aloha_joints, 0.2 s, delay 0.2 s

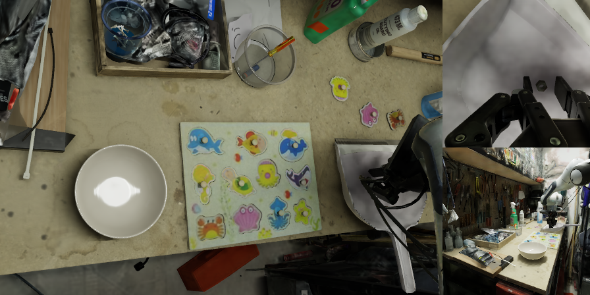R joints -30 50 -27 -76 25 121 72, 482 -563 15, 0 1 -100, 71 -70 0, 33. Camera 444 203 715, 13 -48 -87, -6 -88 48
[-0.526, 0.867, -0.476, -1.327, 0.435, 2.113, 1.259, 0.37]

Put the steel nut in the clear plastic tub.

[-0.526, 0.868, -0.476, -1.326, 0.435, 2.115, 1.259, 0.00]
